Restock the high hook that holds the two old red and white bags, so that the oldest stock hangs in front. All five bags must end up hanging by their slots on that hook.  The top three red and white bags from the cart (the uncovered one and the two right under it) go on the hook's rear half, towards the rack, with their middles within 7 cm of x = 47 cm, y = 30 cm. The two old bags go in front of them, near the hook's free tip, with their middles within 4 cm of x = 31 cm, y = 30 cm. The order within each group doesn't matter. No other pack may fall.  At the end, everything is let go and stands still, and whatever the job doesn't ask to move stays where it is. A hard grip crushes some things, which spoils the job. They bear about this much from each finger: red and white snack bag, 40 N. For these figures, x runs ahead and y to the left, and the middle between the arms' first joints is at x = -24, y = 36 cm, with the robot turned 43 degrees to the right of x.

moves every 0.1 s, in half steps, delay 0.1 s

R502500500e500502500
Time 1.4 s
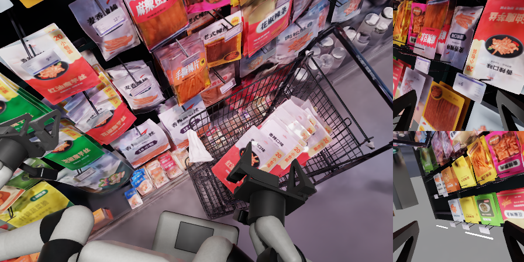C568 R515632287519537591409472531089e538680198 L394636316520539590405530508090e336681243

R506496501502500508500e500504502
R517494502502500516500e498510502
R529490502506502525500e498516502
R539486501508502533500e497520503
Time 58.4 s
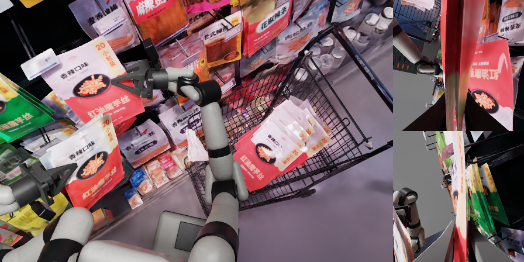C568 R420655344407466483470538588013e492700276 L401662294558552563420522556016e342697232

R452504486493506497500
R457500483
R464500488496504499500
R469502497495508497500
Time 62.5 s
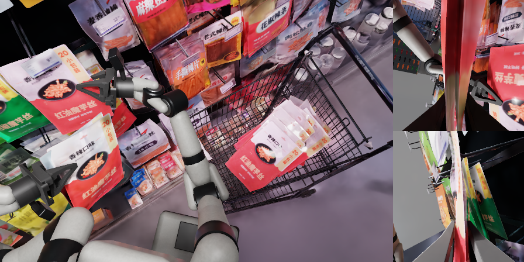C568 R398656343406466493480537591013e480705274 L401662294558552563420522556016e342697232

R499508504
R499508506
R503510503
R507512503499502496500
R507516503
R507518503497500495500
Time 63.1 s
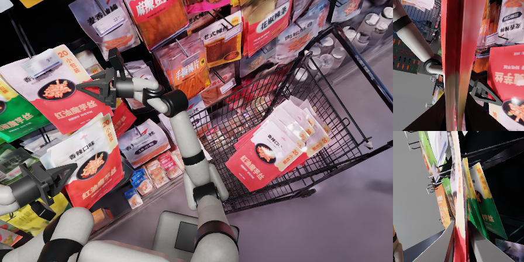C568 R398656343406467493480537591013e480705274 L401662294558552563420522556016e342697232

R503520505497500495500
R500522508
R502520508
R501518506
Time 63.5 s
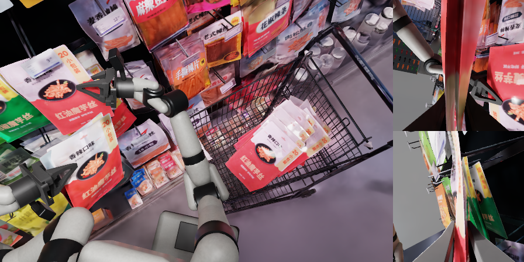C568 R398657343406467493480537591013e480705274 L401662294558552563420522556016e342697232

R503514505
R503514505
R503514505
R503514505
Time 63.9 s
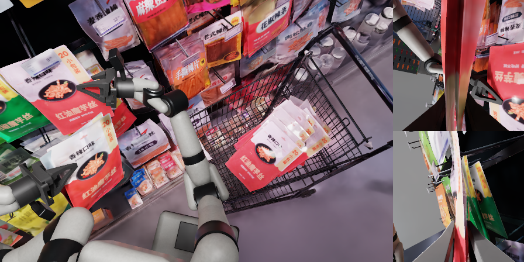C568 R398657343406467493480538590013e480705274 L401662294558552563420522556016e342697232

R503512503
R503508503
R503506503
R500504502
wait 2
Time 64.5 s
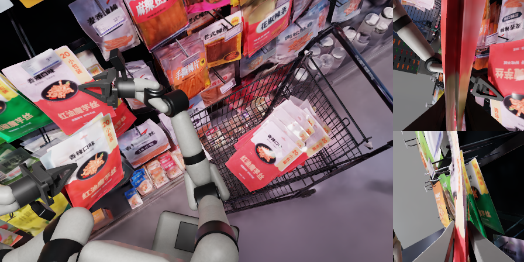C568 R398659344405469494481539590013e481705274 L401662294558552563420522556016e342697232

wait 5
R499500504504502501500
R496500509509504502500
R495502513511504502500
R492502512511504502500
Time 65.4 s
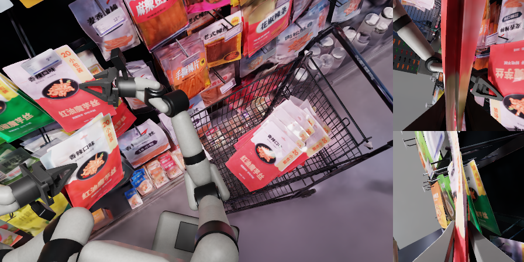C568 R398659345405468495483536592013e481705274 L401662294558552563420522556016e342697232

R490500510513502501500
R489498507511502502500
R489496507509502502500
R487496507509502502500
